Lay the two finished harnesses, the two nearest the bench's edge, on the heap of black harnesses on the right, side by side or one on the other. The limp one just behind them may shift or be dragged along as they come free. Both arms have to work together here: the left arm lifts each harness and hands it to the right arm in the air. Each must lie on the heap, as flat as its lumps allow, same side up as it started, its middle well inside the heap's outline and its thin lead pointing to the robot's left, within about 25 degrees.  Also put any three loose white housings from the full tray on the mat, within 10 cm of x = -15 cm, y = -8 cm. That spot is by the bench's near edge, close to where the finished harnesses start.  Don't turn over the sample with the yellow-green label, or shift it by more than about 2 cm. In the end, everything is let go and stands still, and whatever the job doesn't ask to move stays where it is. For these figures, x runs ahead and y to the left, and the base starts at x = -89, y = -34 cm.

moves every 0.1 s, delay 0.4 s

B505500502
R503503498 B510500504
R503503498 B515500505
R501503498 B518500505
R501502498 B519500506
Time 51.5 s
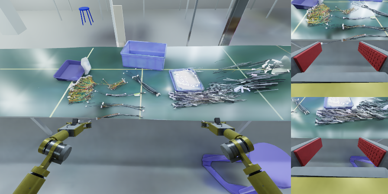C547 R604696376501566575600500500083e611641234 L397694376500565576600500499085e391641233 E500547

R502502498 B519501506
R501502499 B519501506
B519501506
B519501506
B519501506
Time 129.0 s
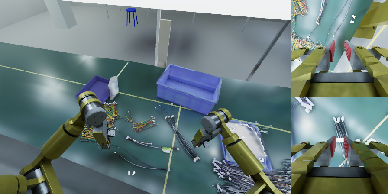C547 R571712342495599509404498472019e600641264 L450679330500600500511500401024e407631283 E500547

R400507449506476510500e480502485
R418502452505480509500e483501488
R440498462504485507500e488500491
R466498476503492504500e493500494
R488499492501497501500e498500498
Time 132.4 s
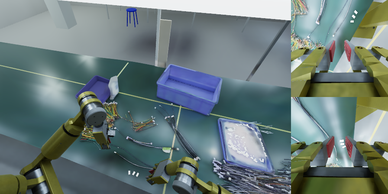C547 R504715303461591513450491414028e595646242 L450679330500600500511500401024e407631283 E500547

hold
hold
hold
hold
hold
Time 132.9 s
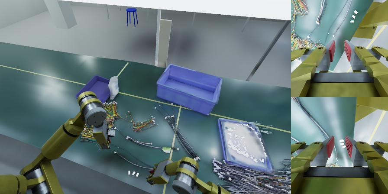C547 R504715303461591513450491414028e595646242 L450679330500600500511500401024e407631283 E500547

hold
hold
hold
hold
hold
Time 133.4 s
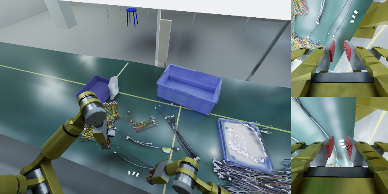C547 R504715303461591513450491414028e595646242 L450679330500600500511500401024e407631283 E500547

done
